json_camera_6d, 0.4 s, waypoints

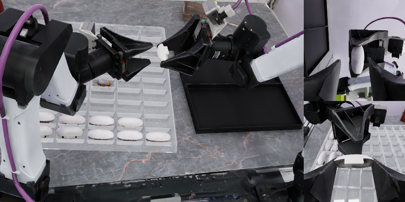R 30 -113 791, -96 -7 -26, -12 -77 62, 58. L -17 -114 794, 74 -45 49, 11 -65 -76, 47. Camera 713, 16 -62 -77
{"right": {"position": [0.030, -0.113, 0.791], "rotation": [0.243, -0.632, -0.736, -0.116, -0.772, 0.624], "gripper": 0.058}, "left": {"position": [-0.017, -0.114, 0.794], "rotation": [-0.658, -0.619, 0.430, 0.114, -0.646, -0.755], "gripper": 0.047}}

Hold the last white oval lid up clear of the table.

{"right": {"position": [0.030, -0.113, 0.791], "rotation": [0.243, -0.632, -0.736, -0.117, -0.773, 0.624], "gripper": 0.047}, "left": {"position": [0.005, -0.115, 0.793], "rotation": [-0.676, -0.627, 0.388, 0.147, -0.630, -0.762], "gripper": 0.048}}
